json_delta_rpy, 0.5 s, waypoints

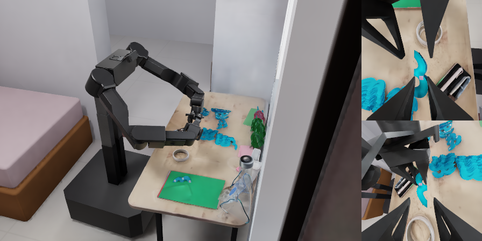R 470 -52 119, -26 71 -66, 95 6 -31, 49. L 455 4 97, 2 -50 -87, -100 -6 1, 25. Camera 909 -1467 1216, -28 78 -56, 94 34 0

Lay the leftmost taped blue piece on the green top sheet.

{"right": {"position": {"x": -9.9, "y": 22.5, "z": -24.1}, "rotation": {"roll": 0.5, "pitch": 0.4, "yaw": -0.5}, "grip": 0.50}, "left": {"position": {"x": 0.0, "y": 0.0, "z": 0.1}, "grip": 0.20}}
